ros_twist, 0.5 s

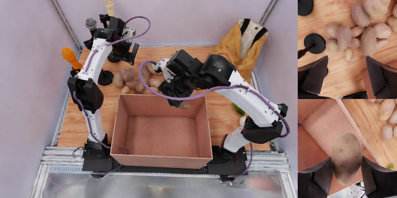R 146 -45 327, 28 42 -86, 80 -59 -3, 57. L 428 194 218, 43 -18 -88, -39 -92 -1, 84. Camera -200 15 947, 48 6 -88, 3 -100 -5

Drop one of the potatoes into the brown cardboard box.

right_twist: {linear: {x: -0.076, y: -0.028, z: -0.220}, angular: {x: -0.30, y: 0.14, z: 0.23}}
right_gripper: {position: 0.016}
left_twist: {linear: {x: 0.012, y: 0.012, z: -0.023}, angular: {x: 0.02, y: 0.05, z: -0.02}}
left_gripper: {position: 0.083}
